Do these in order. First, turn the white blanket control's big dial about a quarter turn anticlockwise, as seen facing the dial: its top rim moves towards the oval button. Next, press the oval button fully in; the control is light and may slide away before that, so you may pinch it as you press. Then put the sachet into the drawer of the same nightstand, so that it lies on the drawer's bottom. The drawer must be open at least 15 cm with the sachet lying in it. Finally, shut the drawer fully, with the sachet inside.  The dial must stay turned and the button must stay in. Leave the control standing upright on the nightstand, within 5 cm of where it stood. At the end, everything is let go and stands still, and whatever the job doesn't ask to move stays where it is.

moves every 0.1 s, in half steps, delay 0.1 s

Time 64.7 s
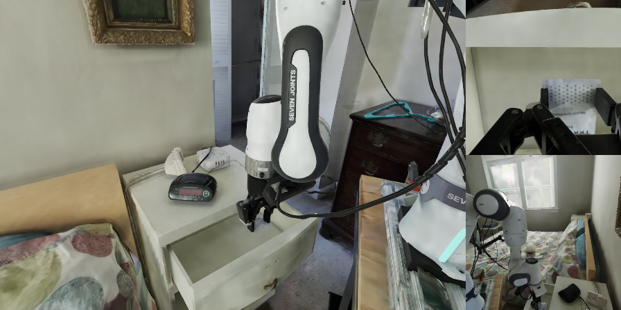C526 R518624381499600500418499442054e545455367

R484662501
R482636501
R483608500
R482588498
R483560497
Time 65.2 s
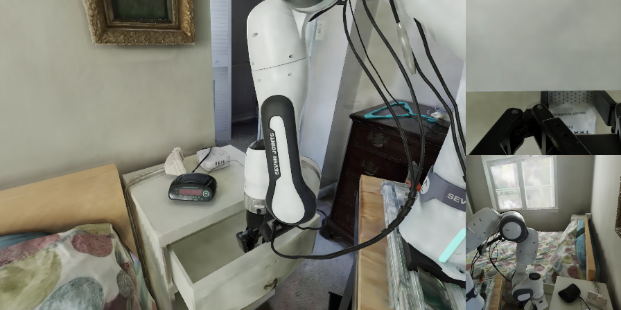C526 R518648382500600500418500443054e532479373

R485538495
R487522496500500500514
R489514494500500500510
R492510494499500499510
R497506494
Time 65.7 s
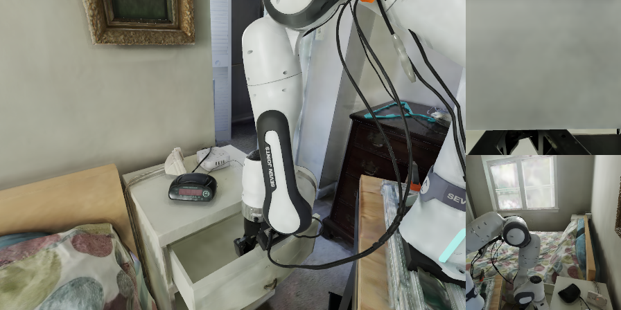C526 R517654382500600501418500443063e530486373

R500504494
R503502494
R504500496
R501500496
hold
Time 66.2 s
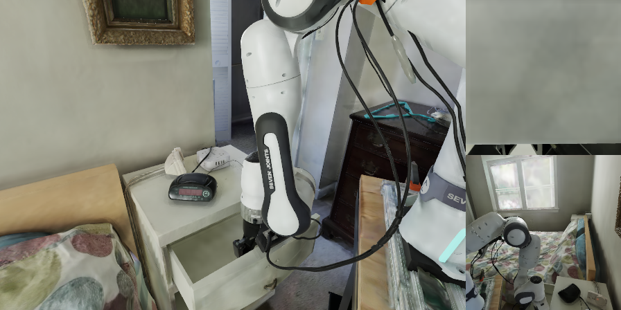C526 R517655382500600500418500443064e530486373

hold
hold
R500452500
R501408501
R503352500
